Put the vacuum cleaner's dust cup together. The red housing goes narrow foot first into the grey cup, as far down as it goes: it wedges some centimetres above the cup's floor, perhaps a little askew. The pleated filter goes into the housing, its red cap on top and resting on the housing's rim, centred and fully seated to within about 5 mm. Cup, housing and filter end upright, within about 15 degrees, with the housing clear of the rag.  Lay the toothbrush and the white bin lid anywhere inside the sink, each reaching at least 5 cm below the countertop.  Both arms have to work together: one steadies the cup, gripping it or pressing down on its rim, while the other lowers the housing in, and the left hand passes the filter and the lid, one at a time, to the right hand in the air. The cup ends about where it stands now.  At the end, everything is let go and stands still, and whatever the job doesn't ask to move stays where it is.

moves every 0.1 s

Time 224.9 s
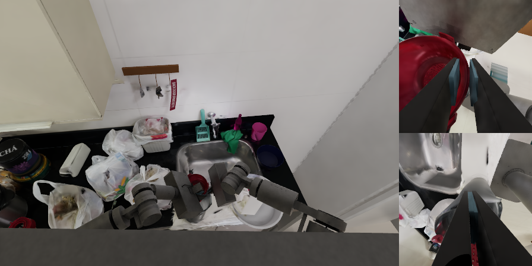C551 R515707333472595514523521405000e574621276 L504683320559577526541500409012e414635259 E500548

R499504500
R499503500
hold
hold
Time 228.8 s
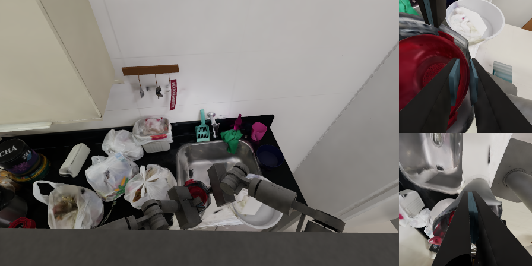C551 R514708333472595515524522405000e573620276 L504713319559577526540500408012e418634260 E500548

L500502500
L500502500
L500503500
L500503500
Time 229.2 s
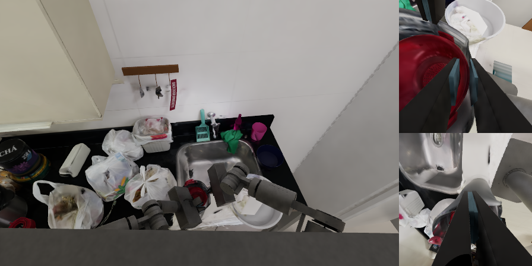C551 R514708333472595515524522405000e573620276 L504714319559577526540500408012e419634260 E500548

L500502500
L500502500
R500501500 L500502500
L500500500
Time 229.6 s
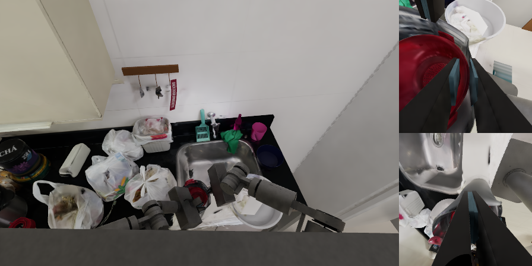C551 R514708334472595515524522405000e573620276 L505714319559576526540500409012e419634260 E500548

R500500500
R500499500
hold
hold
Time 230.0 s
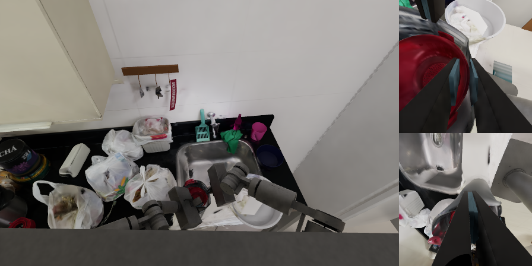C551 R514708333472595515524522405000e573620276 L505714319559576526540500409012e419634260 E500548

hold
L500500500500500500517
R500500500 L500500500500500500517
L500500500500500500509
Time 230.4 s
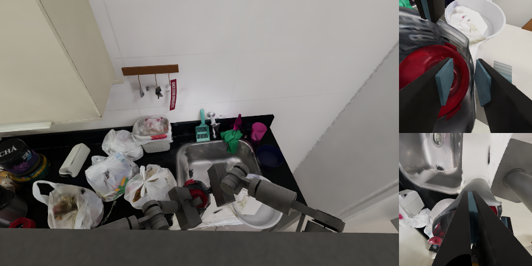C551 R514708333472595515524522405000e573620276 L505714319559576526540500409028e419634260 E500548

R500501500
hold
hold
R501500500
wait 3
R500495500499500500540 L500496500
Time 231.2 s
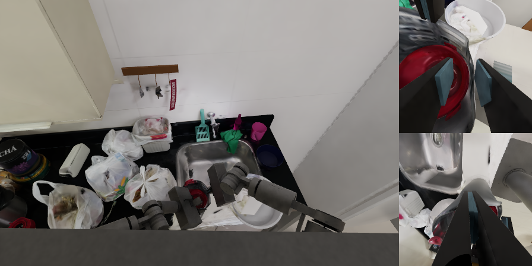C551 R514708333472595514524521405007e573620276 L505714319559576526540500409028e419634260 E500548

R501491500499500499540 L500491500
R502480501501500500540 L499480500
R502471502501500500540 L499471500
R507463502499504500525e521498510 L496461498
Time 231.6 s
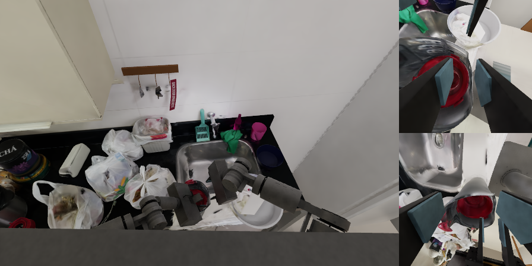C551 R515698332473595514523520405070e577621277 L504703319559577526540500409028e415636257 E500548

R510454503498508500508e522496512 L491454496
R518451505498513499500 L478458488505494491500
R521450505496518499500 L466464481510489483500
R522450505496519499500 L458475473510488483500
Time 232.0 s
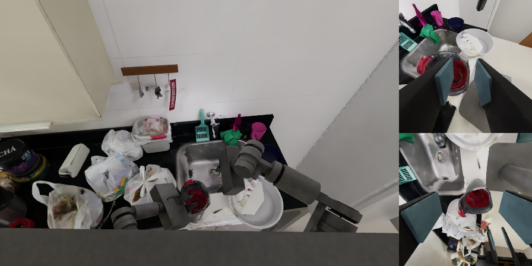C551 R522680333478597513504515401074e584619281 L495687315566566537548502412028e403639243 E500548

R521449505496520499500 L457480470509488483500
R521450504496520500500 L456485467510486485500
R521450505496519500500 L455489465510483488500
R521450504496519499500 L457493462510481490500
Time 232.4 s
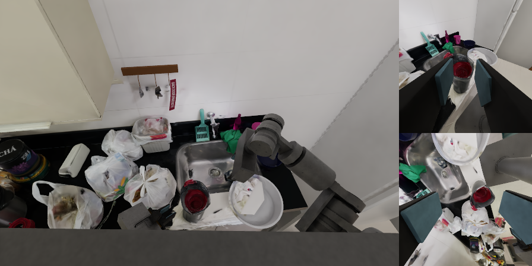C551 R533658335484598512473508404074e585615286 L476678303568540562567502425028e392634207 E500548

R521450505497519499500 L458497461510480491500
R518455504497517500500e502478520 L458500459509480490500
R516459504497515500500e503477519 L459499460510480491500
R516465504497513499500 L463498464509482492500
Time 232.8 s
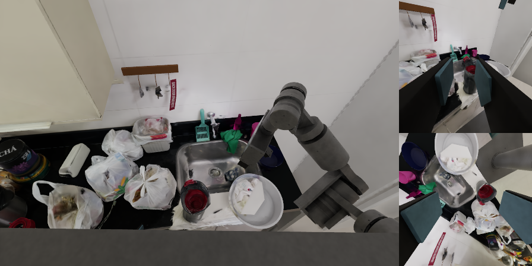C551 R542637336488599510446502416074e585605295 L456674286547515587588501453028e403619182 E500548

R513470503498511500500 L468499467507484492500
R509476503499509500500 L473498473507487494500
R507481502499507499500 L476499478506489495500
R505487501499504500500 L481499483505491495500
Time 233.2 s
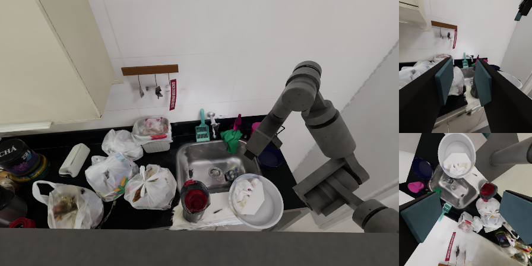C551 R546627336490599509436501423074e584600299 L443673275529501596596495471028e406617179 E500548

R503493501499503500500 L486499486504493496500
R502497501e507494504 L491500491502495498500e495503503
Re509495504 L495500495501497499500e492503502
R502499501 L499499498
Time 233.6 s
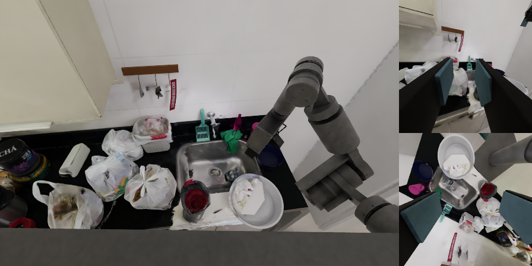C551 R546626336491599508434500425074e586598300 L440673271522497597597493477028e405618180 E500548

hold
hold
hold
R500507500e501507500 L500507500e500507500
R500514500e501515500 L500514500e500514500
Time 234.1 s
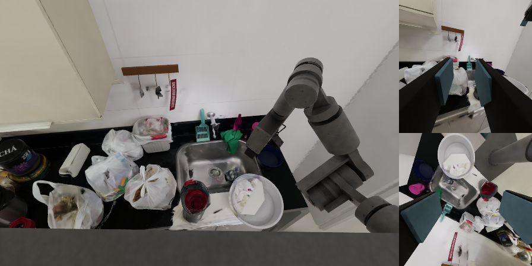C551 R546628337490599508434500425074e586599300 L440675271522497597597493477028e405620181 E500548

R500516500e500518502 L500516500e500518496
R500518501e500520502 L499518500e500520496
R500518500e501519500 L500518500e500519499
R500517499e501519502 L500517500e499519495
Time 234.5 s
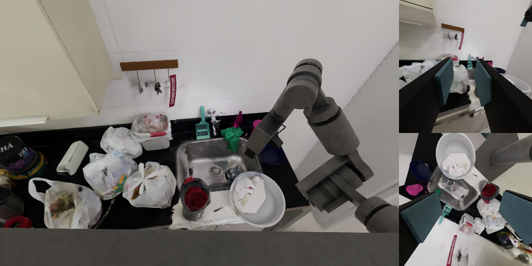C550 R547624339490599508434500425074e587596303 L440671274522496597597493478028e406616184 E500548

R500518500e500520502 L499518500e499520496
R500517500e500519501 L500518500e500519498
R500516500e500519503 L501516500e500519495
R500518501e501521503 L500518500e500520495
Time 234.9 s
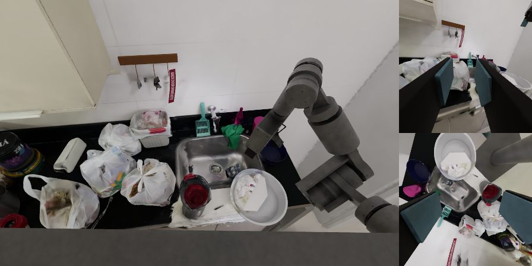C550 R550624340490599508435500424074e590595303 L444670273521496598597493479028e411615183 E500548

R500518500e501520501 L500519500e500519497
R500518500e501519500 L500518499e500518499
R500517499e501519502 L500516501e499518496
R501518500e500520502 L500518500e500520496
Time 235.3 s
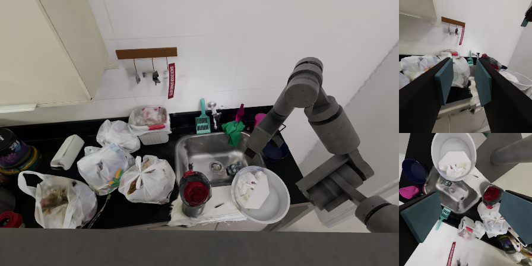C550 R548625338490599508434500425074e588597301 L441672272523497597597493477028e407617182 E500548

R500518501e500519500 L500518499e500519498
R500517499e500519502 L500517500e500519495
R500517500e501520502 L500518500e500520496
R500516500e500520504 L500516501e499520492
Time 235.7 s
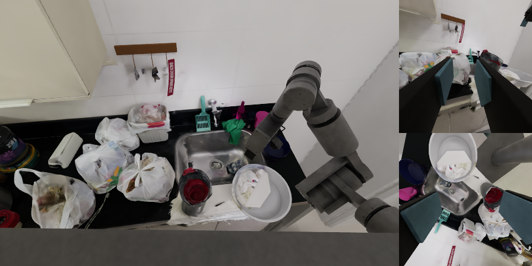C551 R548630337490599508434500425074e588601300 L442677272522496598597493478028e408621183 E500548

R500518500e500522504 L500518501e499521492
R500518500e501521503 L500518499e500520495
R500518501e501520501 L500518499e500519497
R500517499e500520503 L500517501e500519494
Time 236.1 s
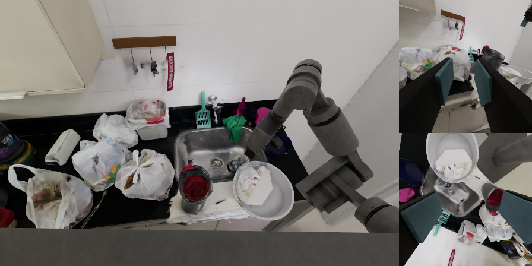C550 R547624338490599508434500424074e587595301 L441671272522496598597493478028e407616183 E500548

R500518500e500521503 L500518501e499521494
R500518501e501520502 L500518500e499520496
R500516500e501520504 L500517500e500519493
R500517500e500521503 L500518500e500521493
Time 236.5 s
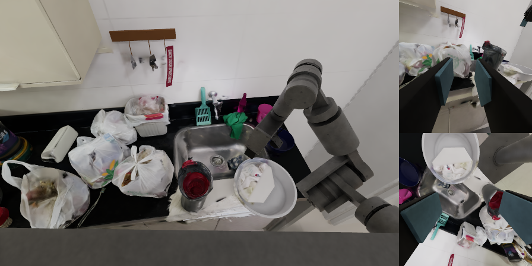C550 R544629339490599508435500424074e585600303 L439676273521496598597493479028e405621182 E500548

R500518500e500521502 L500518500e499520495
R500518500e501520501 L500518499e500519498
R500517499e501519503 L500516500e500519494
R500518500e501521503 L499518500e499520495
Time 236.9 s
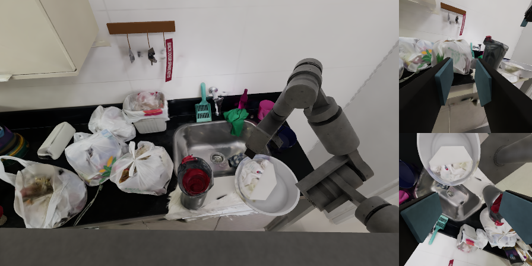C551 R545626339490599508435500424074e586597303 L440673272521496598598493479028e407618181 E500548

R501518501e500520501 L500518500e500520497
R500518501e500519500 L500518500e500519499
R500516499e501519502 L500517500e500519496
R500512500e501514502 L500512500e500514496
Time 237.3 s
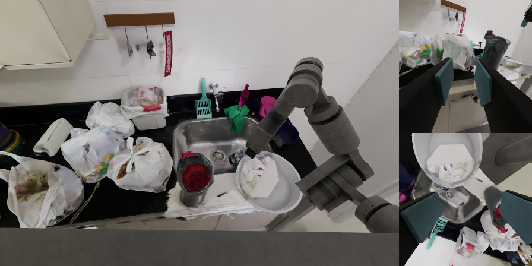C550 R548628339491599508435500424074e588599303 L442674273521496598597493478028e409619182 E500548

R500506500e501507501 L500506500e500507498
R500503500e500504500 L500503500e500504499
R500503500e500505501 L500503500e500504498
R500503500e501505501 L500503500e500504497
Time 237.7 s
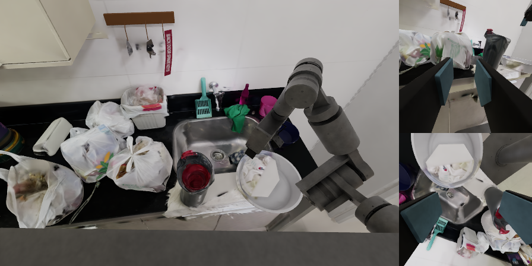C550 R548627339491599508435500424074e588599302 L442674272522497598597493478028e409619182 E500548

R500503500e501505502 L500503500e500504496
R500503500e500505502 L500503500e500505495
R500503500e500506502 L500503500e499505494
R500502500e500506503 L500503500e499505494
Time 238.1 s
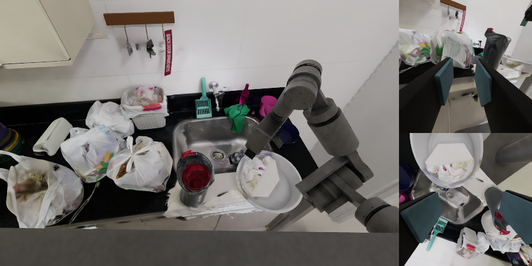C550 R548629339491599508435500424074e588600302 L442675273521496598597493478028e409620183 E500548

R501502500e501506504 L500502500e499505493
R500504500e501506501 L500504499e500505498
R500503500e501504500 L500503500e500503499
R500503500e501504501 L500503500e500504499
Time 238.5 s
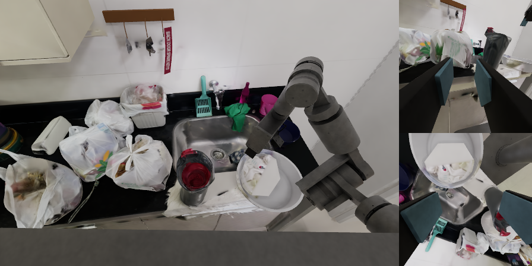C550 R547624340490599508435500424074e587595303 L440671274522497598597493478028e406616183 E500548

R500503500e500504501 L500503500e500504498
R500503500e500505501 L500503500e500504497
R500503500e500505502 L500503500e500504496
R500503500e501505502 L500503500e500505495
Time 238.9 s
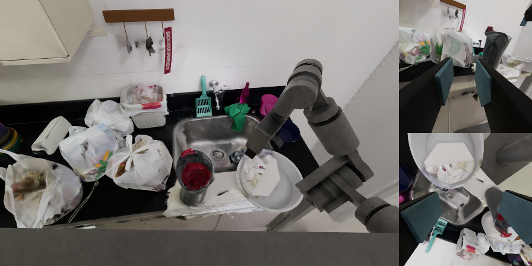C550 R547625340490599508434500425074e587596303 L441672273522497597597493478028e406617184 E500548

Re501504503 Le499504495
Re500504503 Le499503494
Re500504503 Le500503493
Re500503503 Le500503493
Re501503503 Le499503493
Le499503493
Le500503493
Le500503493
Le499503493
B500505500
B499510499
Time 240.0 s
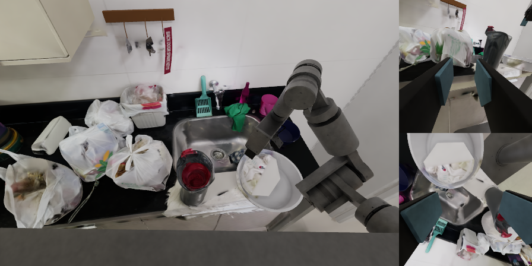C550 R546625340490599508434500425074e586596303 L440672274522497598597493478028e406617184 E500548

B498514499
B498518499
B497518498
B497519498
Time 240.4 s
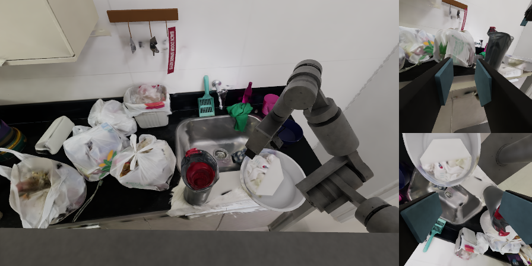C550 R547625339490599508435500424074e587596303 L441672272520497598598493479028e409616182 E500548

B497519498
B497519498
B497518498
B497518498
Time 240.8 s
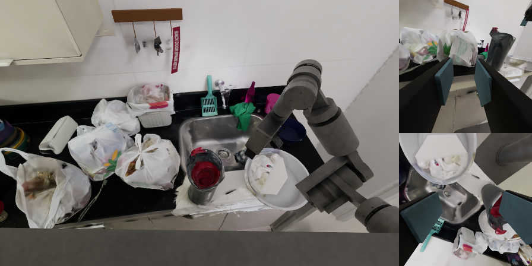C550 R545626341490599508435500424074e585597304 L439673274521497598598493479028e406617184 E500548

B497518498
B496518498
B496519498
B496519498
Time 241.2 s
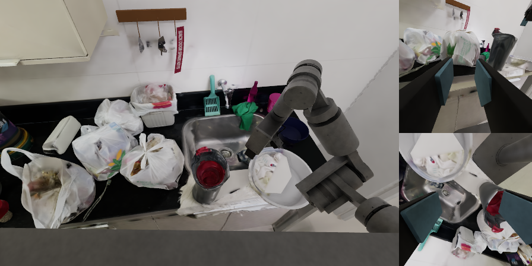C551 R546629334490599508434500425074e586600297 L440676268522497598597493478028e406621178 E500548

B496519499
B496518499
B496518498
B496518498
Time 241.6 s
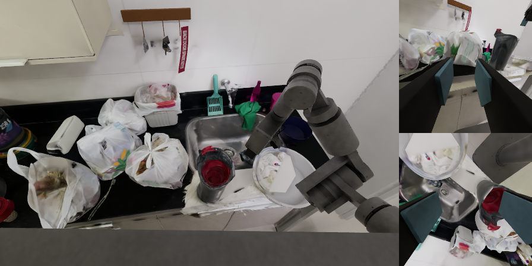C550 R545626339491599508433500426074e584597301 L437673274524497597597493476028e402617186 E500548

B496518498
B496518498
B496518498
B496518498
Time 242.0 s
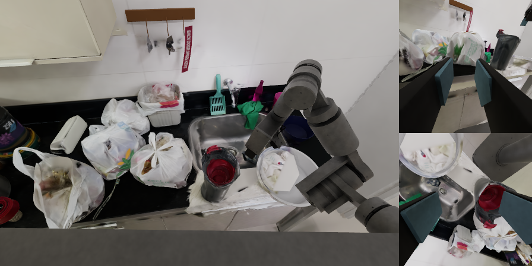C549 R546620343490599508434500425074e586592306 L439668276522497598597493478028e406612187 E500548

B496518498
B496518498
B496519498
B495519498
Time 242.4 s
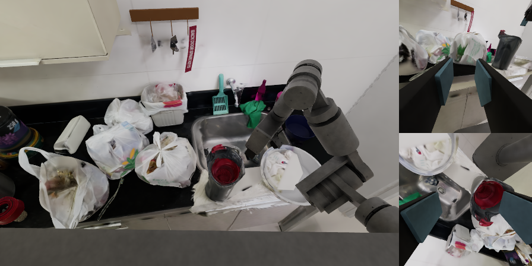C549 R547624340491599508434500425074e587595302 L441671274522497597597493477028e406615185 E500548

B495519498
B495518498
B496518498
B496518498
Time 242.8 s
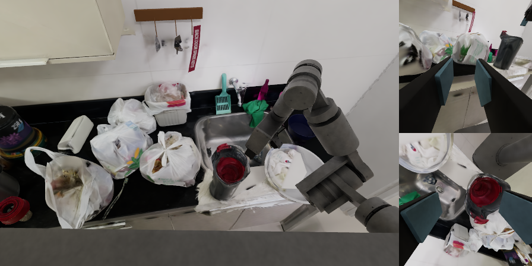C550 R547626342490599508434500425074e587597305 L441673276522497598597493478028e407617186 E500548

B496518498
B496518498
B496518498
B496518499
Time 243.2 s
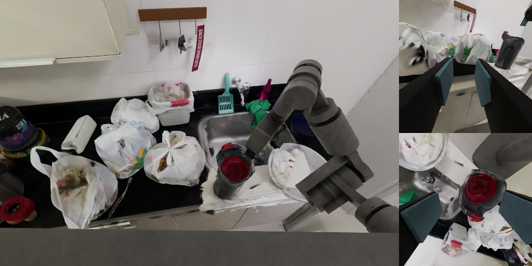C550 R551623343491599508433500426074e590594305 L443670278523497597597493476028e408615189 E500548

B496519499
B496519498
B496519498
B496518498
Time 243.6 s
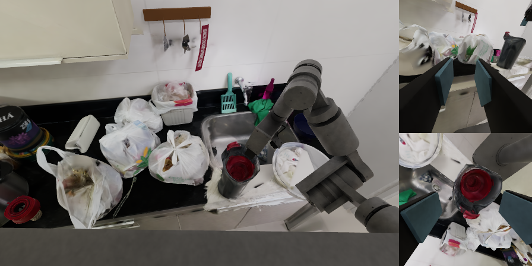C550 R546627339490599508435500424074e586598302 L440674273522497598597493478028e406618183 E500548

B496518498
B496518498
B496518498
B496519498
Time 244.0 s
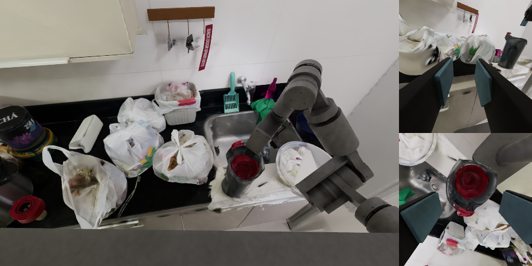C550 R547624341490599508434500425074e587595304 L440671275522497598597493478028e407616185 E500548

B497514499
B498509499
hold
hold
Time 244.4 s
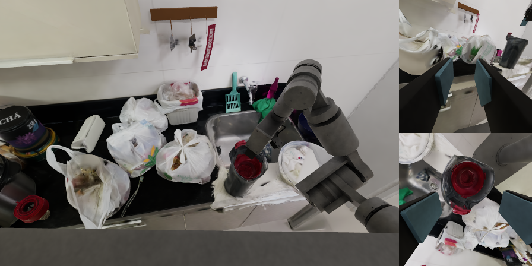C550 R550627343490599508435500424074e590598306 L444674276521497598597493479028e411619186 E500548

hold
hold
L495501501500499500540
L490502501500497501540
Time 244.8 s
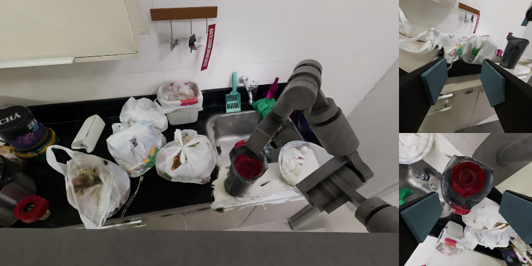C550 R550627343490599508435500424074e590598306 L443674276520497598598493480054e411619187 E500548

L478505501501494501531
L467507502501491501512
L455509504501488502500
L446511503501486502500e493508509
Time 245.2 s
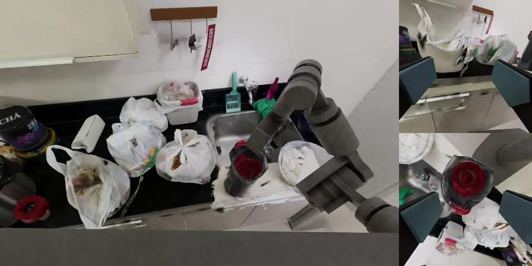C550 R550627343490599508435500424074e590598306 L425677277504495600600496496075e410621189 E500548

L444511504501485502500
L443511504501485503500
L442511504501484503500
L442511505501484502500
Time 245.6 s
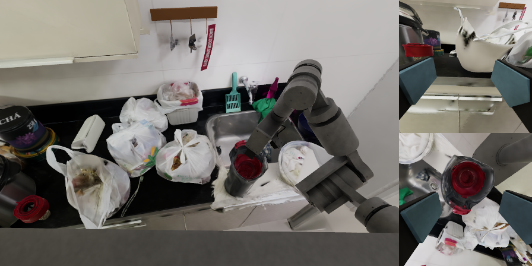C550 R550627343490599508435500424074e590598306 L400682278480494598598499520075e408624195 E500548

L442510508499490501500
L443509509497496501500
L446506509497500500500
L450504511497502499500
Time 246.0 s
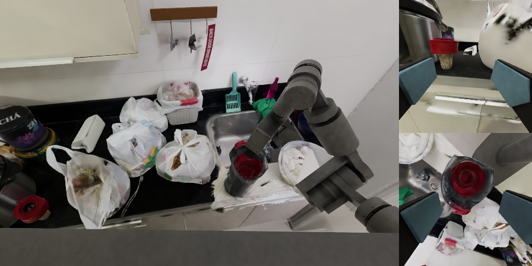C550 R550627343490599508435500424074e590598306 L375686282474498597597500526075e399626198 E500548

L457504509497501500500
L464504508497501500500
L472503506497501499500
L477502505
